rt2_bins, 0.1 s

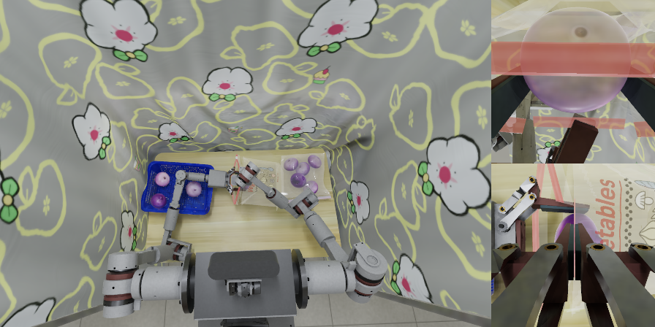R 427 -6 176, 34 -3 -94, -6 -100 1, 1. L 422 -23 125, -9 -98 -15, 100 -9 0, 77. Camera 63 -7 1347, 35 -1 -94, -3 -100 0

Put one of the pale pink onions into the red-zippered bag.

0 128 128 128 128 128 127 255 128 129 127 128 128 128 1
